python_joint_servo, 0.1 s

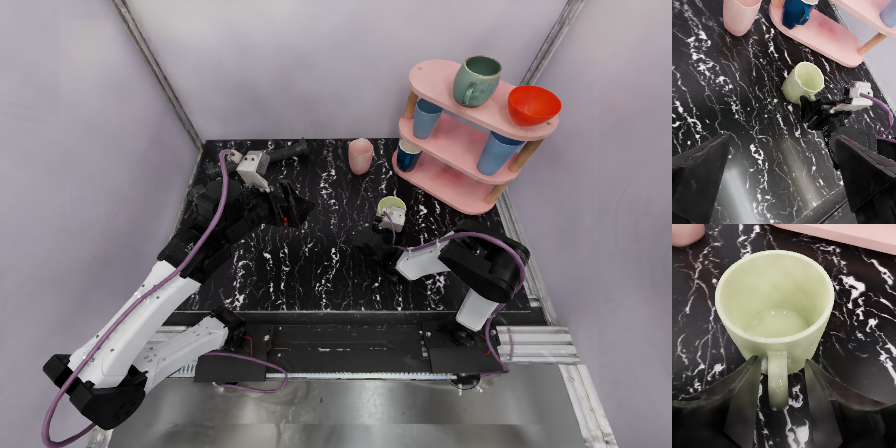R joints 52 100 33 29 68 36, 315 -140 65, 92 -33 -23, -34 -94 1, 38. L joints -34 50 55 -22 3 -24, 246 115 311, 76 -57 -29, -44 -80 41, 87. Camera -136 21 855, 51 0 -86, -2 -100 -2
right.servo_j([0.914, 1.749, 0.569, 0.508, 1.181, 0.626])
right.gripper.move(0.038)
left.servo_j([-0.591, 0.873, 0.960, -0.392, 0.045, -0.426])
left.gripper.move(0.087)

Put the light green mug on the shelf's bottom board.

right.servo_j([0.907, 1.751, 0.555, 0.561, 1.137, 0.595])
